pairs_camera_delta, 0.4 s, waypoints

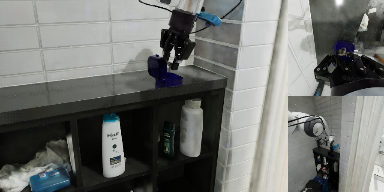R 82 -102 810, -22 88 43, 51 48 -72, 50. Camera 545, -1 -93 -36

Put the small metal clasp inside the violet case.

position x=-2 y=+11 z=+3 rotation rx=-0.3 ry=+0.2 rz=+0.0 grip=-40
